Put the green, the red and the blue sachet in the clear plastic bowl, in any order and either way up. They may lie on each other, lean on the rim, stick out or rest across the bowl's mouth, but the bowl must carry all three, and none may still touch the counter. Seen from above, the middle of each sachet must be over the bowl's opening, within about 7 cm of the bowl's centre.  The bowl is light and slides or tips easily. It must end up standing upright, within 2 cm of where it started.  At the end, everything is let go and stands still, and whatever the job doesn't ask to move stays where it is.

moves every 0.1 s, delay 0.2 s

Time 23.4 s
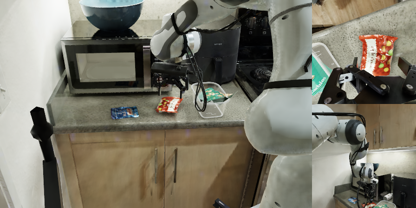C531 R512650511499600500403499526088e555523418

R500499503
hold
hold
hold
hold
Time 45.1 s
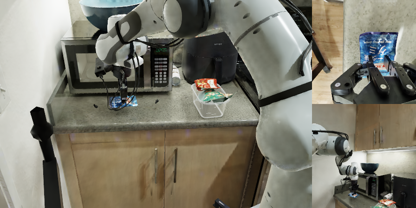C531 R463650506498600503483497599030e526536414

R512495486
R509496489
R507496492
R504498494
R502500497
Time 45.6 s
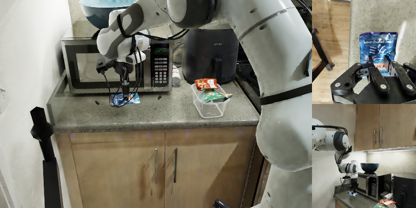C531 R466644502499600501483499599030e528530411

hold
R499502502
R498502503
R497501503
R497501504
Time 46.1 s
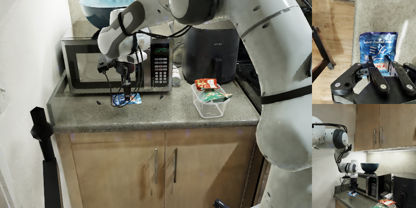C531 R467644500500600500483500599030e528528410

R498501503
R498502503
R498502503
R498502502
R499502502
R499502502
R499502502
R499502502
R499501502
R499500502
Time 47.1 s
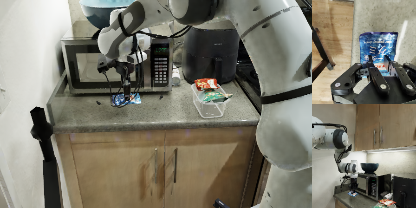C531 R467644501499600501483499599030e528528410

hold
hold
hold
hold
hold
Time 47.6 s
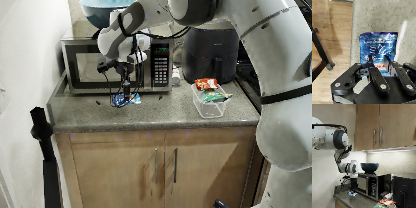C531 R466644501499600501483499599030e528529410

hold
R519489497
R537478495
R555466493
R568455488500500499490
R566455484
R560459480
R553465478
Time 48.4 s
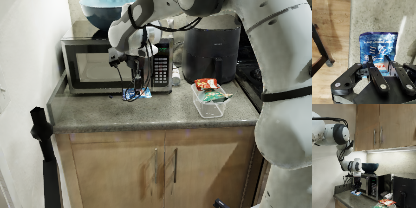C531 R480637504500600502483498599030e534523409

R537477479500499500490
R537481481
R540483484
R545482487
R537484488
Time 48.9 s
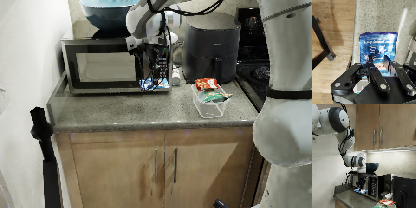C531 R496627502501600502483499599030e542512403

R539485490502500501490
R540487490
R546488491
R537490491
R538491493
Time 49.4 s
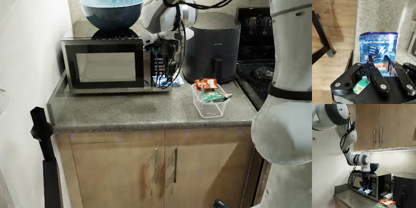C531 R511623503501600502483498599030e547507399

R539493494502499500490
R544495496
R535495495
R537496495
R538495496
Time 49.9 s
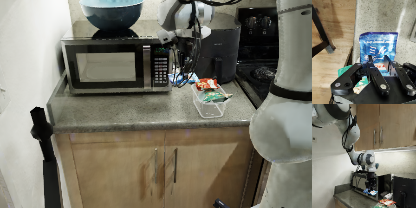C531 R526622504501600503483497598030e552505398

R543496497
R535496496
R536498495
R537501495502499500490
R539503495
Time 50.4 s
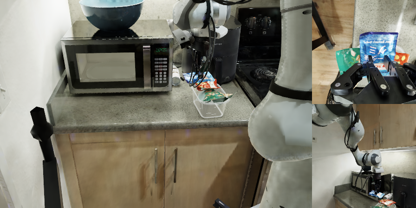C531 R540622506502600503483497598030e556504398

R531502494
R524507493
R517511493
R514514493
R513515494
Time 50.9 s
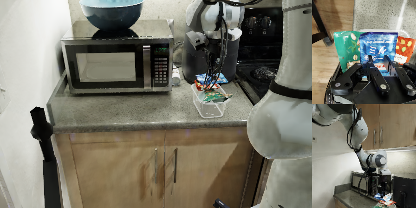C531 R553624507502600504482496598030e559504399

R510513496
R506512497
R503511497
R501511497
R500511497
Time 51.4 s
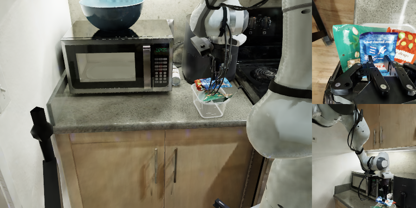C531 R557629506502600504482496598030e560505400

R500511497
R500510497
R500507496501499500540
R500504496501499500540
R500502496501499501540
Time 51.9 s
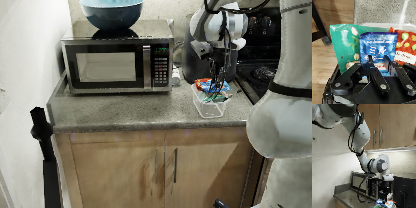C531 R558632506502600504482496598030e559506402

R500501496501500501536
R500501496501500501527
R500500496501500500518
R499499496501500500509
R498498497
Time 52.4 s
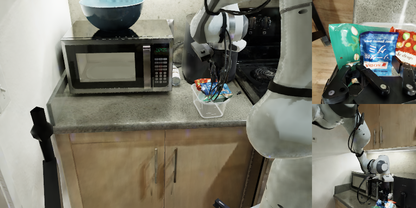C531 R558634506502600505482496598070e559506402

R498497497
R499496498
R500496498
R501498499
hold
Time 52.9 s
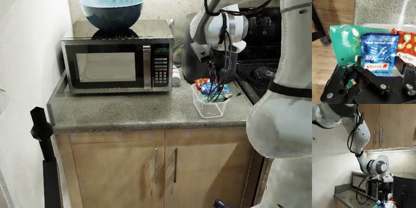C531 R557634506501600506482495598075e560506402

hold
hold
hold
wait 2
R501481500500500500513
R501462499500500500513
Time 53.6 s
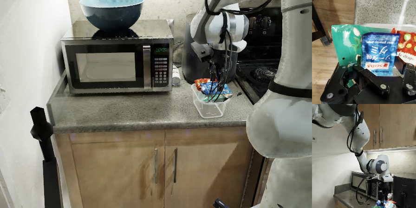C531 R558633505501600506481495598075e560505400

R503442494499500500510
R505429486
R508424478
R510425471
R509449475
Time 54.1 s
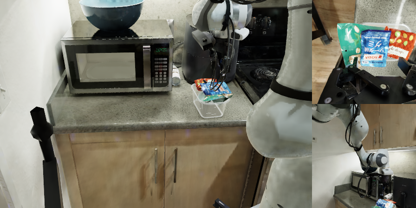C531 R558619505501600507480493598088e561501394

R506472480
R503492486
R502502491
R501504494
R501502497
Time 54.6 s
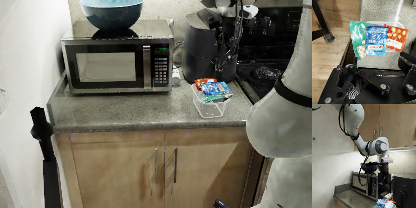C531 R560602499501600507480493598088e564495383

hold
R499499501
R498499502
R498498503
R498498503
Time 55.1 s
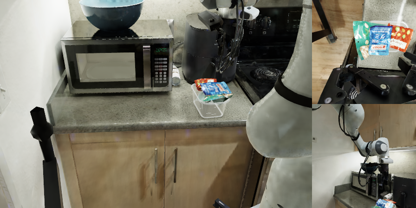C531 R561604498501600505481495598088e564495382

R499499503
R500499502
hold
hold
hold
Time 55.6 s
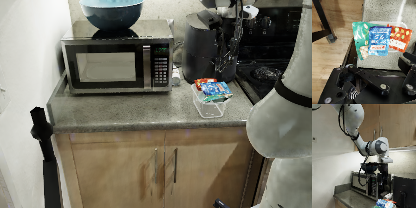C531 R560603498501600505481495598088e564495382

hold
hold
hold
hold
hold
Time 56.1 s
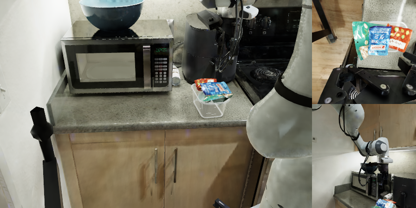C531 R561603498501600505481495598088e564495383

hold
hold
hold
hold
hold
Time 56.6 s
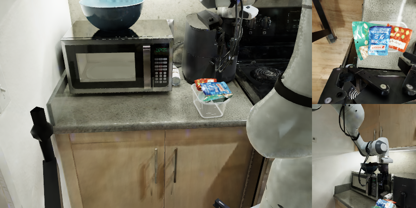C531 R561603498501600505481495598088e564495383

done
